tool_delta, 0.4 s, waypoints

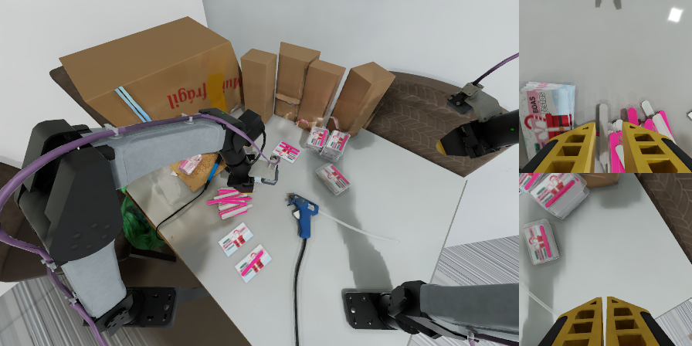R 425 328 265, -14 92 37, 94 1 33, 0. L -31 499 251, 23 97 -9, -12 -6 -99, 19. Camera 547, 0 86 51, 100 0 0

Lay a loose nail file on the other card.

R500500500500500500500 L493496531497501500499
